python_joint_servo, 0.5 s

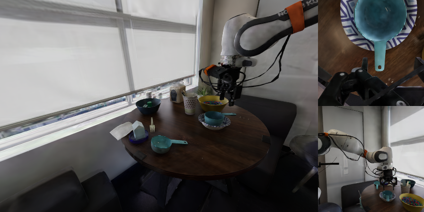R joints -13 0 9 -113 -5 113 126, 556 -59 119, -1 -7 -100, 79 -61 4, 72. Camera 372 559 354, 68 -62 -38, -69 -72 -7
arm.servo_j([-0.235, -0.001, 0.160, -1.967, -0.082, 1.977, 2.198])
arm.gripper.move(0.072)

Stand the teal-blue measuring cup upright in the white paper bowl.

arm.servo_j([-0.233, -0.016, 0.159, -1.916, -0.070, 1.891, 2.183])
arm.gripper.move(0.088)
